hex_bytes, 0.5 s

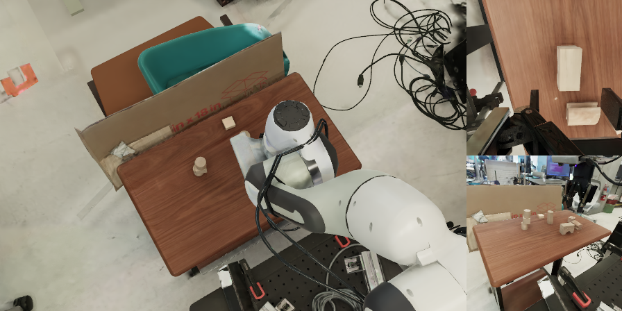R 110 1205 354, -1 100 -1, -35 1 94, 62. Camera 1331, 0 95 31, 100 0 0

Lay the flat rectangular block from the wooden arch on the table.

8047FC8018008008004B2
